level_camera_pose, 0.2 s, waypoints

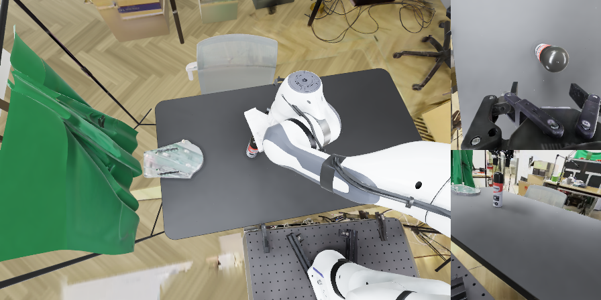R 169 709 262, 0 100 -3, -27 2 96, 88. Camera 928, 0 95 30, 100 0 0
R542677316500600497473502596088

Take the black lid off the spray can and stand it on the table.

R538678319500600499478501598088
